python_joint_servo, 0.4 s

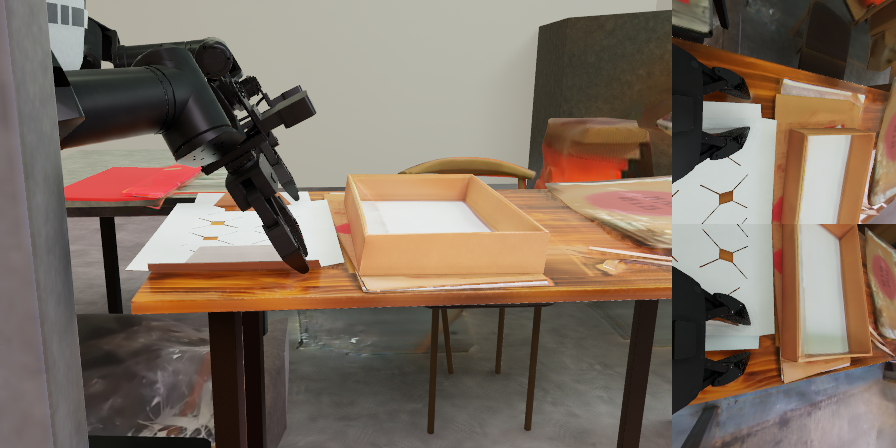R joints -25 -21 61 -101 -84 29 -66, 393 33 16, 48 15 -86, 12 -99 -11, 53. L joints 22 33 31 -107 35 66 -14, 332 502 13, 51 -4 -86, 11 -99 12, 53. Camera 480 -831 292, -4 97 -25, 100 5 0
right.servo_j([-0.441, -0.365, 1.065, -1.759, -1.463, 0.506, -1.145])
right.gripper.move(0.053)
left.servo_j([0.383, 0.572, 0.533, -1.873, 0.605, 1.149, -0.252])
left.gripper.move(0.053)

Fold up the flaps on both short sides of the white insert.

right.servo_j([-0.385, -0.423, 1.021, -1.793, -1.483, 0.438, -0.952])
right.gripper.move(0.039)
left.servo_j([0.357, 0.607, 0.570, -1.759, 0.688, 1.144, -0.404])
left.gripper.move(0.039)
